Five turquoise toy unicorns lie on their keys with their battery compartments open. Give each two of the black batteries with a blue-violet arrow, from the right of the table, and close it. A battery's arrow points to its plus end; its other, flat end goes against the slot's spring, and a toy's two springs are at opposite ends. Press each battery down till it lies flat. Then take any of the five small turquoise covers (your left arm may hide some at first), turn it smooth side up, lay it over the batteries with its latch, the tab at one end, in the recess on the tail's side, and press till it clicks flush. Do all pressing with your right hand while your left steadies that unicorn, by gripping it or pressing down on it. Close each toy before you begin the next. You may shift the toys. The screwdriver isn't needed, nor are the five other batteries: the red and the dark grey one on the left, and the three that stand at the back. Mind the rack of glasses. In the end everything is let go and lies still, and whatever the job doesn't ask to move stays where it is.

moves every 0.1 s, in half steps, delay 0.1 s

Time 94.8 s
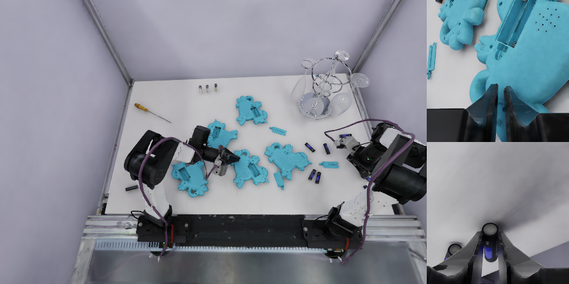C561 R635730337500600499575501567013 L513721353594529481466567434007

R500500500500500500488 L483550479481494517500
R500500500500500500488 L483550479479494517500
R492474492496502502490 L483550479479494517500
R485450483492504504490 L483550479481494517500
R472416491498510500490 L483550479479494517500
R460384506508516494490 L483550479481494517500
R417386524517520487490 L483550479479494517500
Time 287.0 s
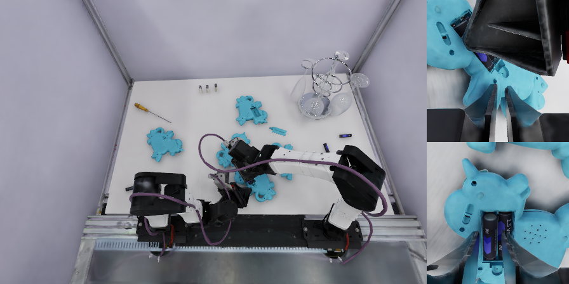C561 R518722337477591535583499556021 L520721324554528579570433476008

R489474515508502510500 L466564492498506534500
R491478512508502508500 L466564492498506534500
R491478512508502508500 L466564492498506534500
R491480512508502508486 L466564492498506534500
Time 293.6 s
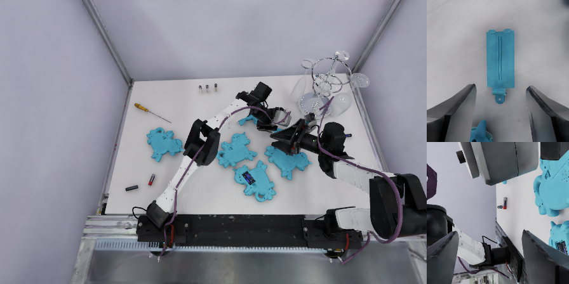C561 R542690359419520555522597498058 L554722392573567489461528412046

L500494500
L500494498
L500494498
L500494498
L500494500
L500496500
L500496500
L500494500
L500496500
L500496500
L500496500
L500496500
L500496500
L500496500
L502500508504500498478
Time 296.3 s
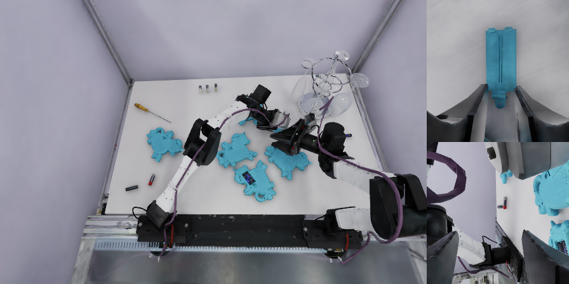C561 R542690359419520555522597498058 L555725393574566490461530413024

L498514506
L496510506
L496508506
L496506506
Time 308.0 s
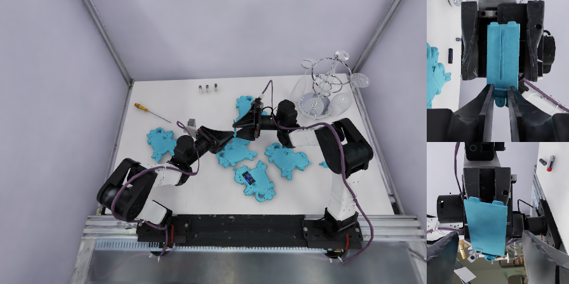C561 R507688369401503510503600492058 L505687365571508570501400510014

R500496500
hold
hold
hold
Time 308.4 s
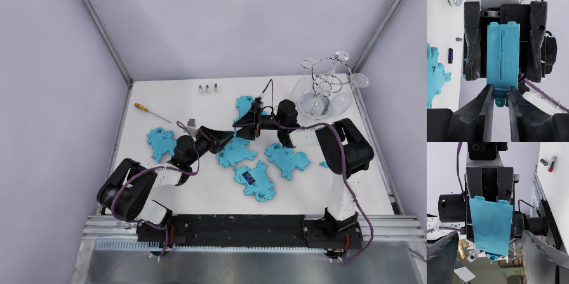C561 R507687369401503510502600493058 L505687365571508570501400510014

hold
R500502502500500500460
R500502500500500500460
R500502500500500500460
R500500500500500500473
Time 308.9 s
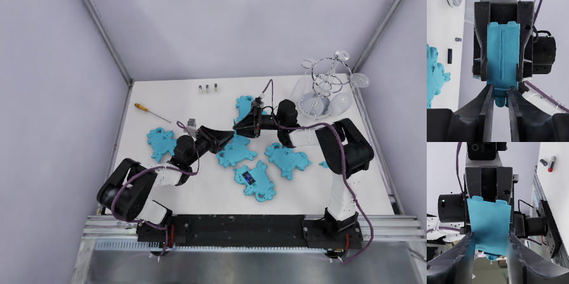C561 R507687369401503510502600493028 L505687365571507570501400509014

R500500500500500500473
R500502500500500500473
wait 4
L500502498500500500515
L500502498500500500515
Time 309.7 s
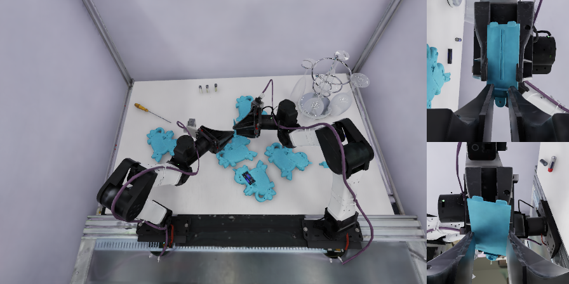C561 R507687369401503510502600493027 L505687365571507570501400509014

L500502500500500500514
hold
hold
hold
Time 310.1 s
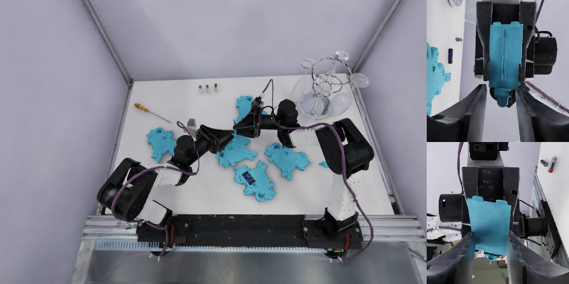C561 R507687369401502510502600494027 L505687365571508570501400510027

hold
R518512495496502492490 L478512493496496510500
R536522490495506486490 L457528488491490518500
R549536472495512470490 L468544464490482543500
R550540458496518456490 L485562441491474565500
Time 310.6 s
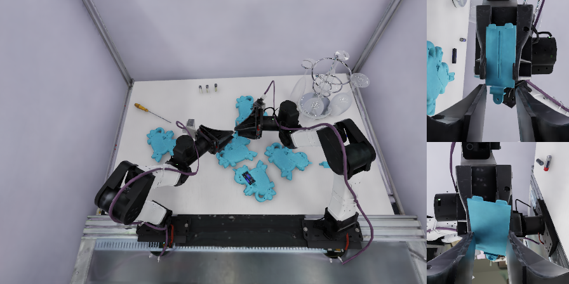C561 R510689368401506511505600492027 L503687365569510571505401510027

R541544442501516444490 L520574419498474584482
R537556434503514434490 L540588408501478600482
R534576426502506420490 L544586420515476611486
R534594414498500410490 L545570428530478619500
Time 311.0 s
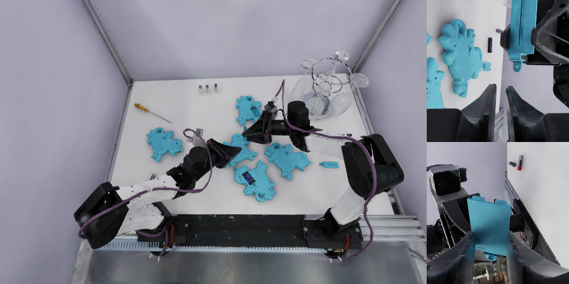C561 R516689361405525520525597496027 L513691348563528572535406506010

R539598406501490398490 L549562428546482622500
R546586410509482389490 L550556425558488625500
R550572415520466383490 L555550427572494619500
R558566415526454377490 L561542429581498610500
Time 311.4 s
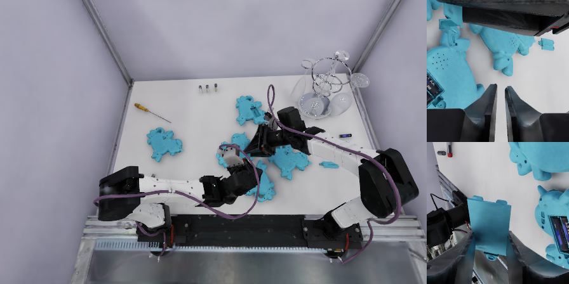C561 R518699349423561518562578501027 L531699331548542577577437487008

R558572423526440375490 L544550448578502590500
R557580431524432373490 L530556464572502575500
R542588456519434387490 L498556492551498552500
R533582472517438403490 L490548508536494530500
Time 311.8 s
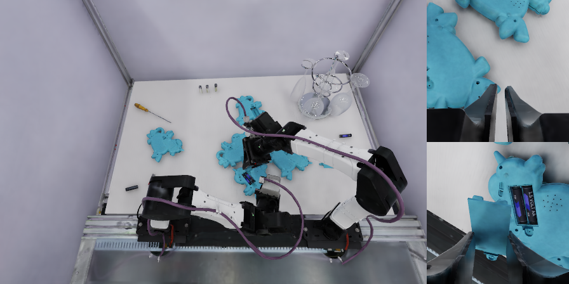C561 R518707337458590512587537532027 L542711317539534586592484465008

R531566486511456431490 L489518515521492513500
R528552493506472454490 L489498513514492503500
R526530497503486470490 L485492513510492502500
R520514501503492480490 L485492511510492502500
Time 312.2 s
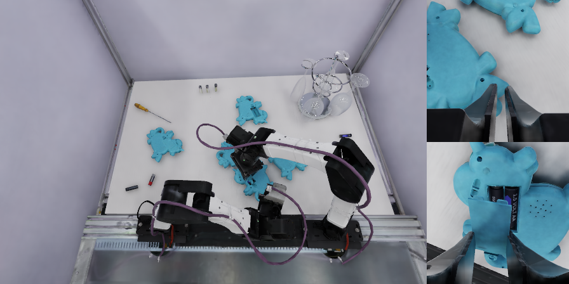C561 R520718334484598509585509552027 L543716318537530588593494463008

R516504499501494484490 L483494513510494504500
R512500497501496486490 L483494511508494504500
R512500497501496488490 L483498511506494504500
R512500497501496488490 L484502507504496504500
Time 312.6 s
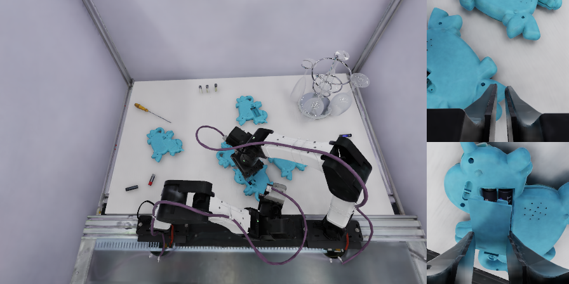C561 R521719334486599509585507553027 L543715318536527589593494465008

R510500498500496490490 L486504505
R508502498500498492490 L490504500
R506502500 L496502500
R504500498
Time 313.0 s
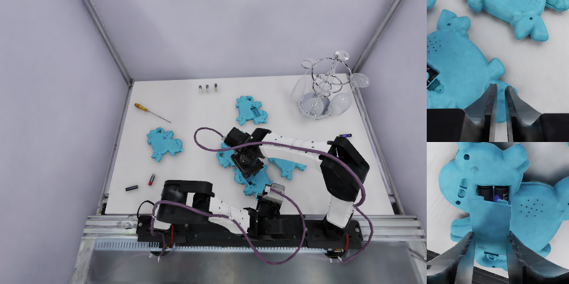C561 R522719334490599510584503554027 L541715319534526590594496466008

hold
hold
hold
hold
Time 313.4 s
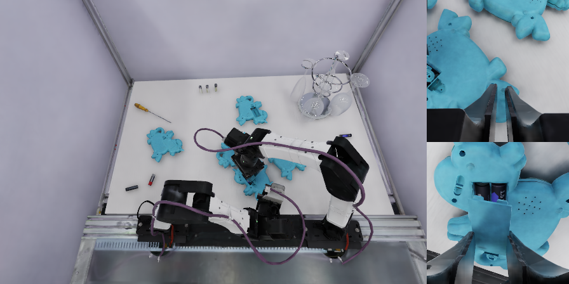C561 R522719334492599509584502555027 L541716319534526590594497466008

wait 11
R496504500 L498512498500500504500
R496508500498500498490 L494526498500498508500
R496512500 L492534498500498510500
R498516500496500496490 L492542500501498512500
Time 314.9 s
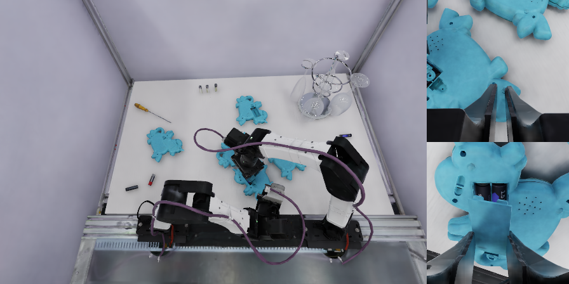C561 R522719334492599509584502555027 L540716319533527590594497466008

R502516498 L490552498499502516500
R502512500 L488558497497504520500
R502508500 L484562493493508522500
R500506500 L479568489491510526500
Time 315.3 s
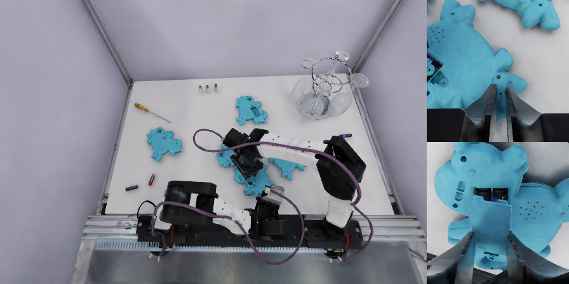C561 R522720334493599509584501555027 L539720319532529590594501466008

R502508498 L482560491493508522500
R502508498 L482556491493506522500
R504506498 L482556493493506522500
R502504498 L482556493493506522500
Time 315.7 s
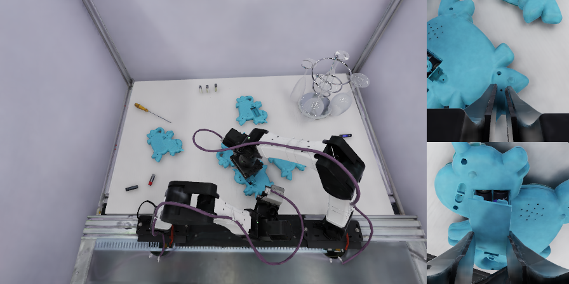C561 R522721334493599508584501555027 L539721319533530590594502465008

L484554493493506522500
L484554493493508520500
L484552493495506520500
L484552493495506520500
R504512498498500496490 L482552493495506522500
R508522496496500494490 L482552495495506520500
R510528496494500492490 L484552495495506520500
R510528496494500492490 L484552493495506520500
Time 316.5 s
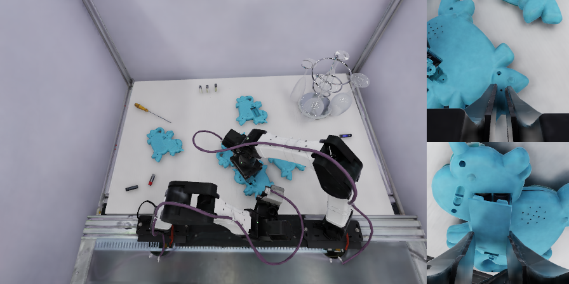C561 R522723333495600507584501555027 L539721319532529590594501466008

R508522496496500494490 L482552493495506520500
R506518500 L482552493495506520500
R504514502 L482552495495506520500
R504514502 L482552495495506520500
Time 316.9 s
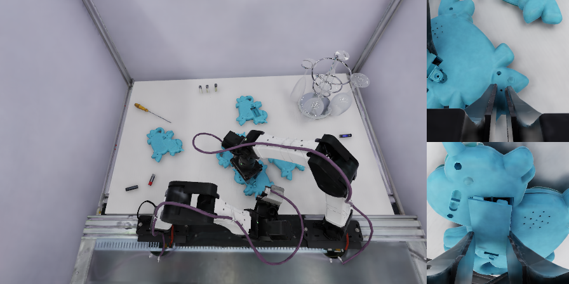C561 R522724333497600504584500555027 L539721319532529590594501466008

R506514502 L482552495495506520500
R504514502 L482552493495506520500
R504514502 L482552493495506522500
R504514502 L482552495495506522500
R504514502 L482552495495506520500
R504514502 L484552495495506520500
R502504504502500500514 L484552493495506520500
R500496504504500502511 L482552493495506520500
R496480508506500506510 L482552493495506520500
R498466510510500508500 L482552495495506520500
R495458516512500509500 L482552495495506520500
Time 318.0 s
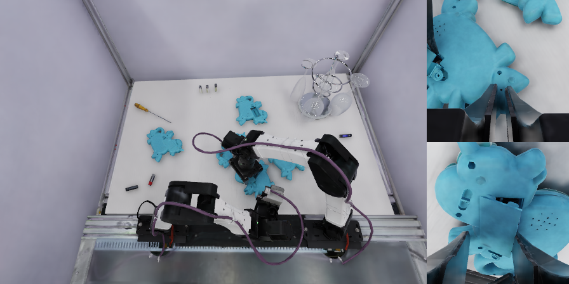C561 R522724332496600504584501555038 L539721319532529590594501466008

R491450520517500511500 L482552495495506520500
R493452520515500511495 L482552495495506522500
R493458518514500509495 L482552495495506522500
R495464516512500507500 L482552493495506522500
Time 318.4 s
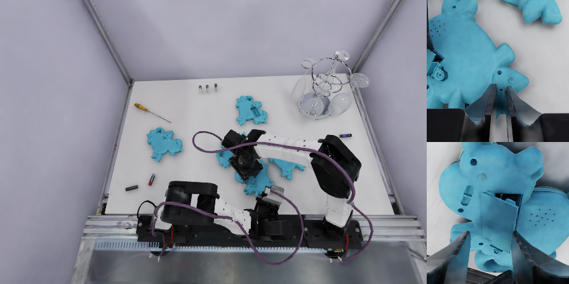C561 R521723333494600506584502555035 L539721319532529590594501466008

R495468514510500508500 L482552493495506520500
R495468516510500508500 L482552493495506520500
R495468514510500508500 L482552495493506520500
R495472514510500506477 L482552495495506520500
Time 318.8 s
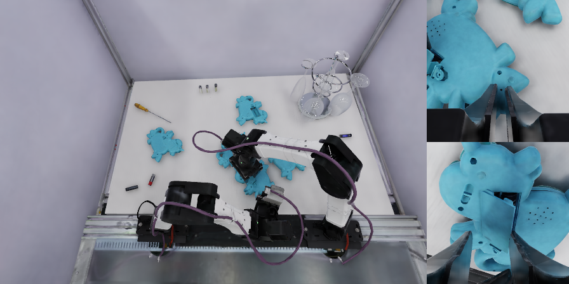C561 R521722333493600507583502555033 L539721319532529590594501466008

R497482512508500504477 L482552495495506520500
R500502506502500498483 L482552493493506520500
R504522500496500494500 L482552493495506522500
R508532496494500490500 L482552493495506522500
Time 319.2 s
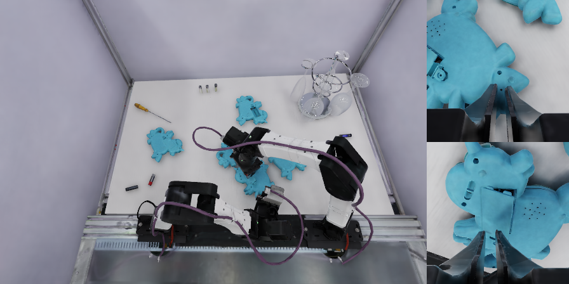C561 R521718335490599511583502555010 L539721319532529590594501466008

R508540494491500488500 L482552493495506522500
R510548492489500487500 L482552495495506520500
R511554489487500485500 L482552495495506520500
R515560489489500485500 L482552495495506522500
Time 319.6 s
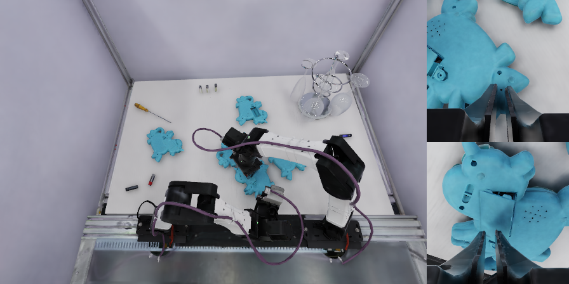C561 R521720335493599509583501555010 L539721319532529590594501466008

R517564489489500485500 L482552493495506522500
R521568487489500485500 L482552493495506522500
R525576485489500483500 L482552493493506520500
R531586482489500479500 L482552495495506520500
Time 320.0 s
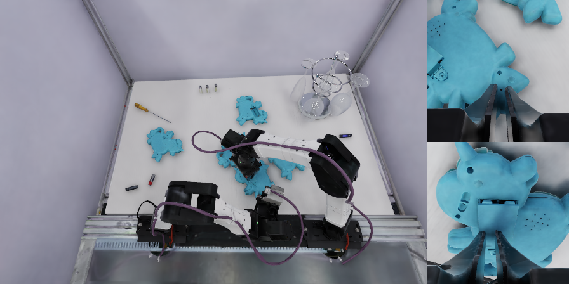C561 R521723334495600507583500555010 L539721319532529590594501466008

R535598478487500477500 L482552495495506520500
R535596480487500477500 L482552493495506520500
R537594480487500477500 L482552493493506522500
R537588478489500479500 L482552495493506522500
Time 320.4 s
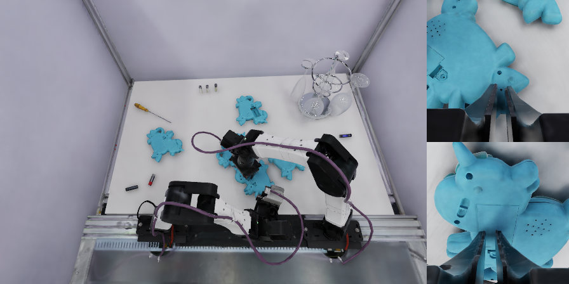C561 R521724335496600507583500555010 L539721319532529590594501466008

R537588478489500479500 L482552495495506522500
R537588478489500479500 L482552493495506522500
R537588478489500479500 L484552491495508520500
R537588478489500479500 L482552493493506520500
R537588478489500479500 L482552495493506520500
R529556483491500484500 L492508500500502510500
R521524487494500490500 L502462506506496498500
R512492491496500494500 L502464504506496498500
R504460496498500500500 L502466504
R508438494498502502500 L506470504504498496500
R514420493498502504500 L508470504504498494500
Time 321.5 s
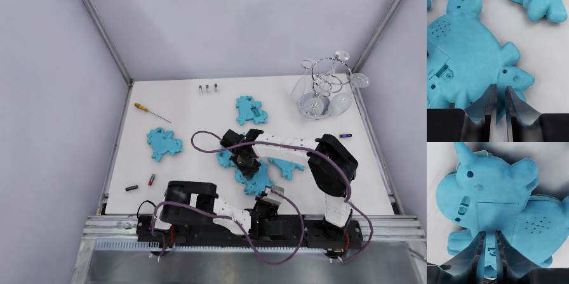C561 R521722335495600508583500555010 L538721319531530590594505466008

R552424497501508512500 L504452506502498500500
R586436502503512520500 L498436506500500508500
R636464505505518526526 L497420524493504518500
R662490504509518530526 L494420538483508529500
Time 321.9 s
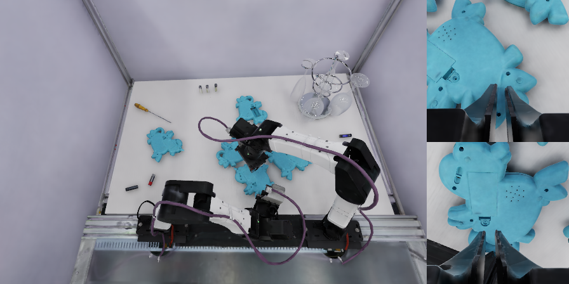C561 R527708338486598515586505551013 L537717319531531590594507465008

R665508508515516529519 L484440583472510541540
R659516512521512529500 L476462619464512550540
R648516531529510527500 L467486640458516552540
R644516545535510522500 L467500642454520550515
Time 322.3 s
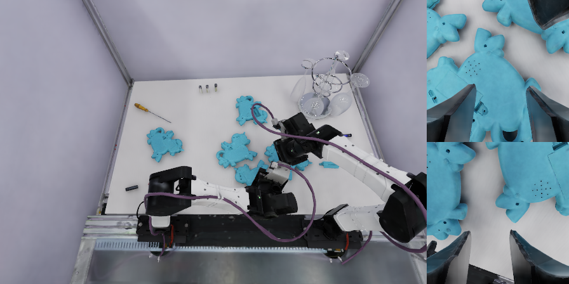C561 R558705341477593530593511536035 L535707333525547585592516464049

R640512569541510516500 L469504636452526542510
R634510586547510512500 L474504633452530534500
R633510596548510504500 L474516633449532530500
R633510602552510499500 L472526631447534527500
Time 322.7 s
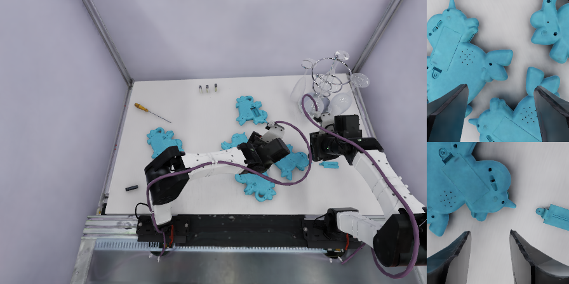C561 R585704351481582553597509521035 L529705358518568572587523457060

R613524593546508496500 L474524631449534519500
R592542582540508494500 L474518631450534510500
R553560557528504495500 L478516623458532502500
R526564541522502497500 L481514613464528496500
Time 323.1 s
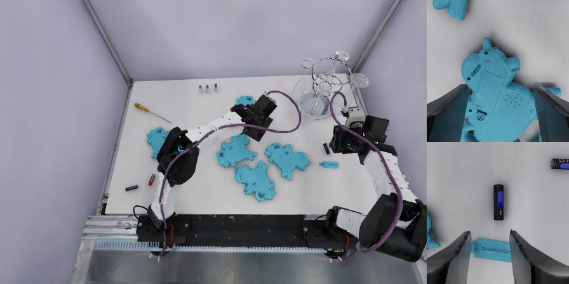C561 R606707362493571571600501509035 L523706382517583553582518446060

R505574520512498501500 L486520593470526493500
R494584502504498504500 L492522578476524491500
R490568498500496506500 L497532568481520489500
R490546498500496506500 L499538566487518487500
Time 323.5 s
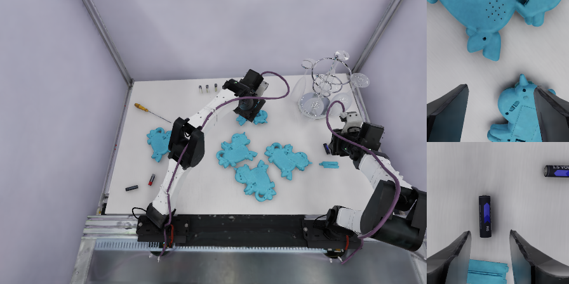C561 R608716364495567574600498508035 L520707400523588541579508439060

R492524502502496504500 L498550550491514488500
R492520500502496506500 L498556536494510492500
R490526496498496506500 L501542518496508494500
R488526493496496506500 L511528513500506494500
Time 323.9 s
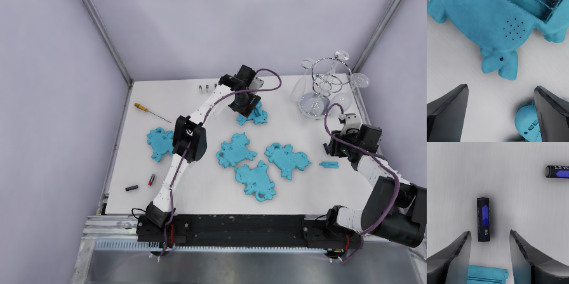C561 R609717365496566575600498508035 L518713406527590535577502436060

R488518495496496506500 L513522513500506494500
R492508496 L511520513502506494500
R494500500 L511520515502504494500
L509518516502504494500
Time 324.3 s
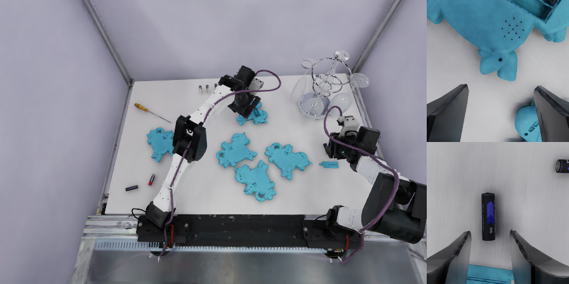C561 R608720364493567574600500509035 L518714406528590534576501435060

L509514514502504496500
L505512512
L500506508
L500496506
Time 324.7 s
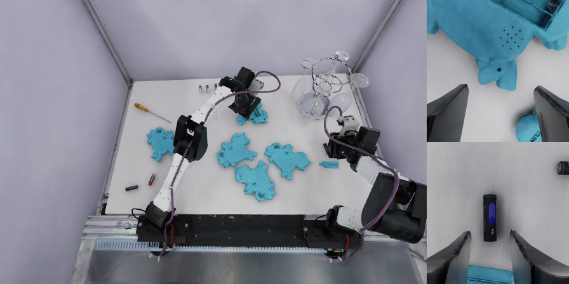C561 R607720364492566574600501510035 L519717407530590533575500434060

L502488506
L502486504
L502488502
L502488502
L502488502
L502488502
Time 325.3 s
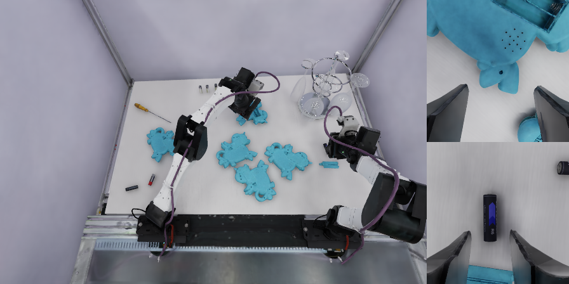C561 R607720364492566574600501510035 L519717408530589533575500433060

L500490500
L498496498
L498500496
L498500496
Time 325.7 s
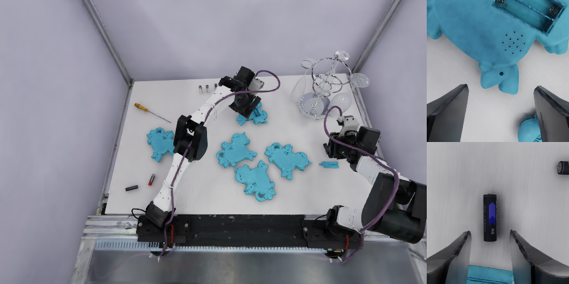C561 R607720364492567574600501510035 L519716408531589534575500433060

L498498496
L498500496
L498500496
L498500496
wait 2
